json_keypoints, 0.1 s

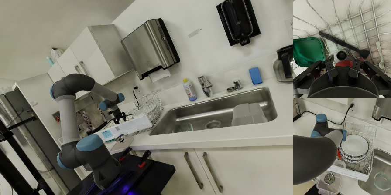R 448 452 201, 0 1 -100, 100 4 0, 64. Camera -191 -807 572, 63 76 -18, 63 -63 -45
{"arm": {"points": [448.0, 451.5, 321.5, 406.5, 450.4, 201.3, 490.4, 453.9, 201.7]}}

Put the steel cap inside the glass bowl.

{"arm": {"points": [445.0, 452.4, 312.7, 403.4, 451.1, 192.6, 487.3, 454.8, 192.8]}}
